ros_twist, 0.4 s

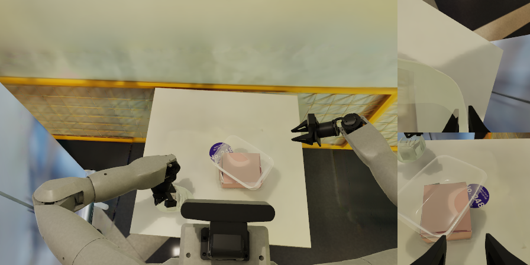R 569 -307 321, 5 85 -53, 100 -7 -1, 34. L 342 250 101, -51 32 -80, -28 82 51, 9. Camera 10 39 1391, 46 3 -89, 3 -100 -2

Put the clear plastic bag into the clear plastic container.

right_twist: {linear: {x: 0.000, y: 0.000, z: 0.000}, angular: {x: 0.00, y: 0.00, z: 0.00}}
right_gripper: {position: 0.036}
left_twist: {linear: {x: 0.007, y: -0.002, z: 0.015}, angular: {x: 0.00, y: -0.01, z: 0.00}}
left_gripper: {position: 0.001}
